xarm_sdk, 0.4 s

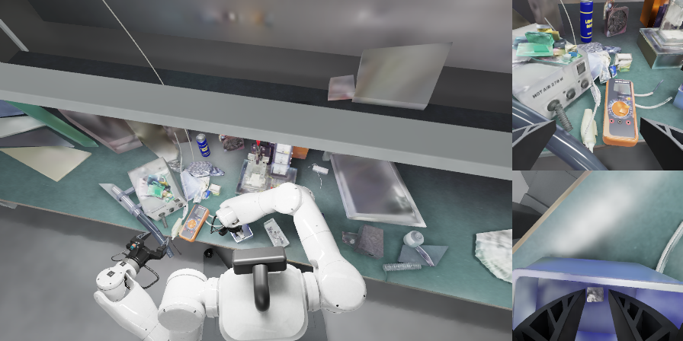R 322 102 32, 0 0 -100, 84 54 0, 22. L 258 421 212, 76 -29 -58, -35 -94 1, 90. Camera -42 0 1273, 49 -1 -87, -6 -100 -2
right.set_servo_cartesian([321.5, 101.8, 32.4, 179.8, -0.1, 122.5])
right.set_gripper_position(206)
left.set_servo_cartesian([257.9, 420.9, 212.1, 179.2, -54.4, -19.7])
left.set_gripper_position(850)

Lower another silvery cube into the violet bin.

right.set_servo_cartesian([322.0, 69.6, 102.4, 180.0, 0.1, 121.8])
right.set_gripper_position(202)
